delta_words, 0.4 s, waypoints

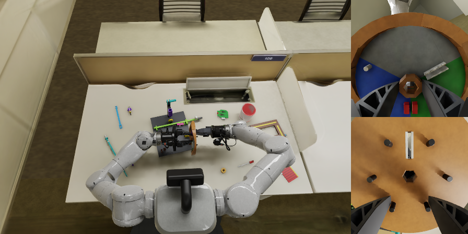R 129 1091 516, -100 -1 -4, 2 -96 -26, 55. L 95 1100 477, 100 0 4, 3 71 -70, 41. Camera 1272, 1 87 48, 100 -1 0

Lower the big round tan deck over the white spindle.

R right 0 close 41 L right 0 tipaway 0 close 41
